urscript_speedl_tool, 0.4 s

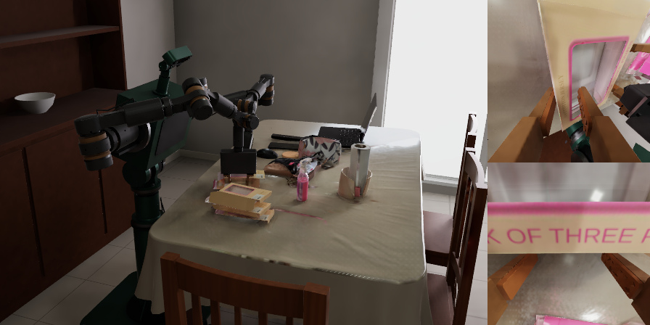R -21 797 1913, 0 100 0, 100 0 1, 61. L -15 769 2019, -20 85 -48, 0 -49 -87, 20. Camera 819, 0 34 94, 100 0 0

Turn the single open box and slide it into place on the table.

speedl(in_tool([-0.006, 0.001, 0.001, 0.00, 0.00, 0.00]), a=5) # right
rq_move(42) # right
speedl(in_tool([0.001, 0.017, 0.008, 0.02, -0.01, -0.01]), a=5) # left
rq_move(142) # left
